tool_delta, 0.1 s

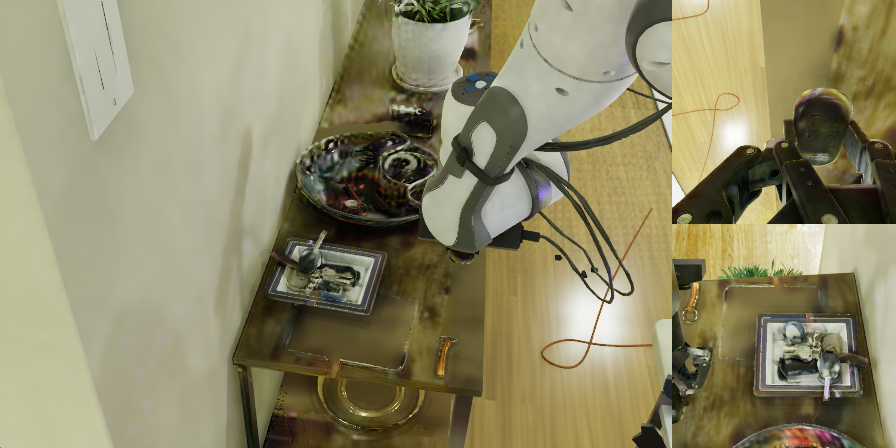R 197 746 895, 8 95 30, -98 2 21, 40. Camera 803, 0 62 78, 100 0 0

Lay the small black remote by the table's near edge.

R488503517495501496461
